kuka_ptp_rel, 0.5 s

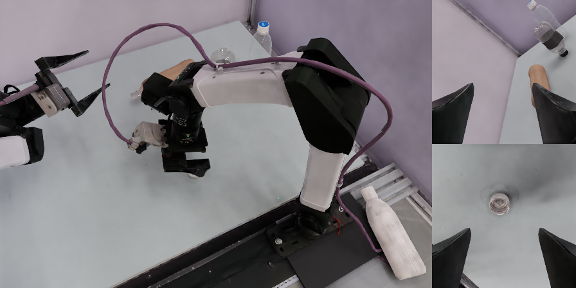R joints 34 99 69 -52 -7 -40, 256 -131 65, 5 17 -98, 97 -26 0, 86. L joints -16 123 73 79 67 23, 452 14 239, 7 -98 20, -63 -20 -75, 73. Camera -119 -2 700, 50 -25 -83, -44 -90 0

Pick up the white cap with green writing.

R: PTP_REL {A1 0.08, A2 0.13, A3 -0.02, A4 0.05, A5 -0.05, A6 0.12}
R: GRIP(83.1)
L: GRIP(73.8)
